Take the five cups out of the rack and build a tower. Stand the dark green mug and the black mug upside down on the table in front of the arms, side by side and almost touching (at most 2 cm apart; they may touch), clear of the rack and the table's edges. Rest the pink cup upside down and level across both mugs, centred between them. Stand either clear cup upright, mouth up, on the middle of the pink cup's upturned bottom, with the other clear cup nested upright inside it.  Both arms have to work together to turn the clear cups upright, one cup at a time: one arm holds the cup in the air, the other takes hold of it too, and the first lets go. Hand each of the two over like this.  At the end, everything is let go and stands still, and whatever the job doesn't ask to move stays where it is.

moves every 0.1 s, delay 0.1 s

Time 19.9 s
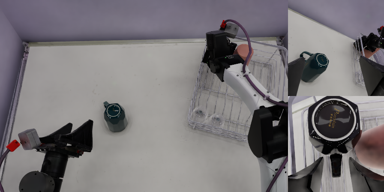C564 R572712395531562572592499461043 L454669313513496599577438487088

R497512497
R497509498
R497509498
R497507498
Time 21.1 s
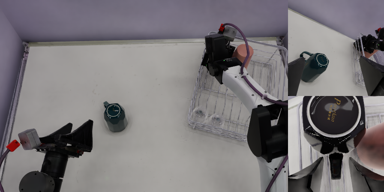C564 R572716395531562572592499462037 L454669313513496599577438487088

R500500499499500500470
R501500499499500500487
R500500499499500500487
R500500499499500500487
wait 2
R500493497498500500490
R500487494496500500490
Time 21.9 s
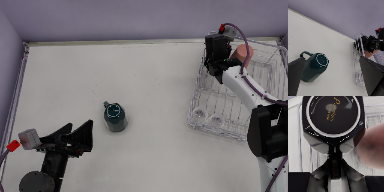C564 R572716395531562572592499462014 L454669313513496599577438487088

R500475491496500499490
R500464489497501499490
R499451486499501499490
R499438484500502500490
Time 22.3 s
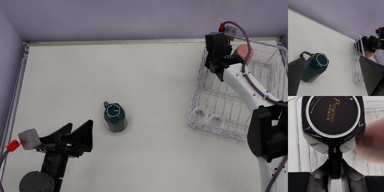C564 R572715392531567567593495462014 L454669313513496599577438487088

R496419482503502500490
R494401481506502500490
R489385483514503502490
R486374484520504503490
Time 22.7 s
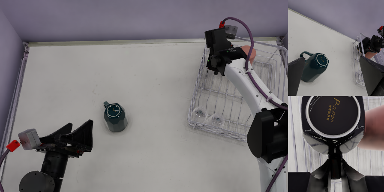C564 R572708385532574559593488464014 L454669313513496599577438487088

R477386472523501504490
R470402460523498504490
R458427452521487504490
R446445454519476504490
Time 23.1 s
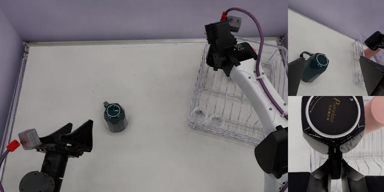C564 R564687374527571565595493468014 L454669313513496599577438487088

R440457467519468505490
R436463475518463506490
R435465479518461508490
R434463479518460508490
